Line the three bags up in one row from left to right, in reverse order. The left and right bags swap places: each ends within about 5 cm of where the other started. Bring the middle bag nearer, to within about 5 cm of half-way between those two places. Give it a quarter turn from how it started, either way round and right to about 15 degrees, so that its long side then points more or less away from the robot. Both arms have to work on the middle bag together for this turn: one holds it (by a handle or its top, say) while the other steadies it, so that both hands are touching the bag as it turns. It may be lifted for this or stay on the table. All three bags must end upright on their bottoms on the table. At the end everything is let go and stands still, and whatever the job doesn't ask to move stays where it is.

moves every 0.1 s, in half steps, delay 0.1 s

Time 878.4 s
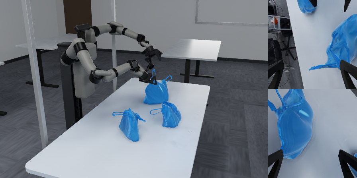C520 R538659709556571542568489428089e441623645 L547628738534578448430558542089e455566806

R514502421479494506500 L499542439492496501500
R516500420479496506500 L498544435490498502500
R517500419479498506500 L498548435490496502500
R516496422478498504500 L498550435492496501500
R517498424480496503500 L497550433492498501500
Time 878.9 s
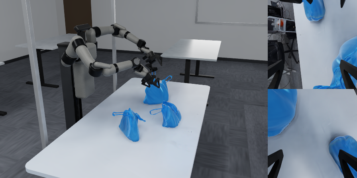C520 R542661688550582528571479433089e442609641 L548637722538572442430563534089e464571801

R516500422481496505500 L498552435490496502500
R515500418481498505500 L498552437490496502500
R514498421480498503500 L498554437492496501500
R514500422479496506500 L503554437492494501500
R512502423479496506500 L502552435491494499500e538552471
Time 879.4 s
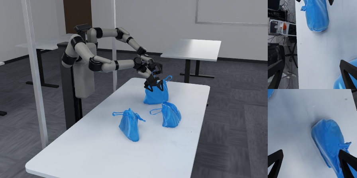C520 R545662671547587516574471439089e442602641 L548647709540568438430566528089e471577795

R514498427481496505500 L502552435491494499500e536556470
R512496440482494504500 L500560441491494499500
R512496440482496504500 L496564437491496499500
R509498442482496504500 L502560442491494499500
R510498445483496506500 L504558441493494498500
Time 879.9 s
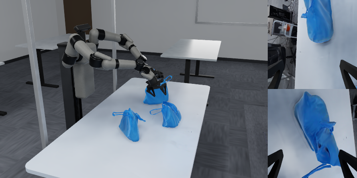C520 R548663653544590501576464446089e443597643 L549659694544562435430569519089e479590787

R511498447483494506500 L504560441493494498500
R511500454484494504500 L502558442493494498500
R509504465487496505500 L503552450493494498500
R507508472491496505500 L503542456496496499500
R508506480492496503500 L504534464496496499500
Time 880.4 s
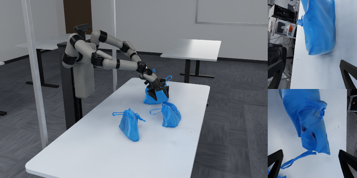C520 R551664640540591489579459454089e446595646 L552672682549557434431572511089e484603777

R506500487 L502522476
R504504492 L501520480
R504508494499498503500 L504518482
R504510494 L504516482
R504512499 L499516481
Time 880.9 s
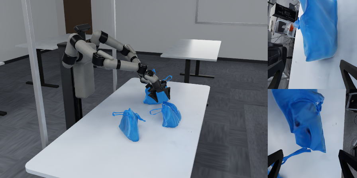C520 R552665636540590486580458457089e447596648 L554675678551555434432573509089e485608772

R502510499 L498514484
R501508497499500503500 L496512484498500501500
R501508497 L496512484e499522492
R502510499 L498512484
R500508500 L496514489
